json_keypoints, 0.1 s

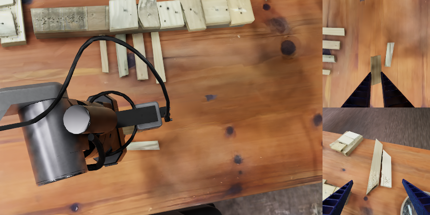R 533 -321 189, 76 21 -61, 27 -96 1, 103. L 253 98 59, 4 -44 -90, -100 -6 -2, 22. Camera 186 162 844, 12 -18 -98, -15 -97 16
{"right": {"points": [440.8, -345.9, 261.8, 515.8, -261.3, 188.2, 549.2, -380.0, 189.2]}, "left": {"points": [248.6, 150.2, 166.8, 232.4, 96.7, 58.6, 274.1, 99.1, 59.3]}}

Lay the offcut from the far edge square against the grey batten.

{"left": {"points": [263.0, 165.1, 165.1, 267.1, 111.3, 57.5, 286.7, 115.5, 58.0]}}
